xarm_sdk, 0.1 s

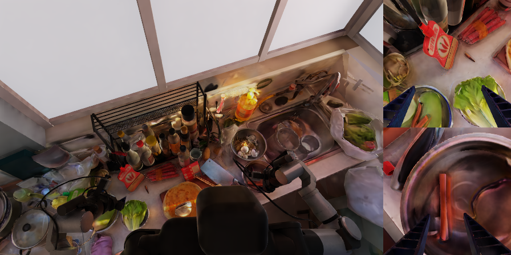R 278 -314 43, 6 25 -97, 98 -21 0, 51. L 237 417 202, 51 -20 -84, -40 -92 -2, 103. Camera 40 55 1202, 46 -1 -89, -5 -100 -2
right.set_servo_cartesian([278.4, -314.4, 43.4, 179.8, -15.1, 77.8])
right.set_gripper_position(421)
left.set_servo_cartesian([237.2, 417.2, 202.0, -178.4, -33.1, -24.5])
left.set_gripper_position(850)

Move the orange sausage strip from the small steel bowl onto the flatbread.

right.set_servo_cartesian([278.2, -309.0, 24.0, 179.8, -15.1, 78.2])
right.set_gripper_position(310)
